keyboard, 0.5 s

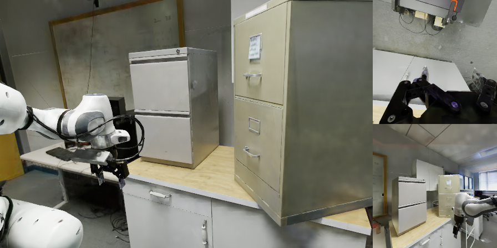R -301 402 776, 0 99 11, -94 -3 33, 82. Camera 569, -1 23 97, 100 6 0

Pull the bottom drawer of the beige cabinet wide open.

> d68 r12 w15 k9 l13
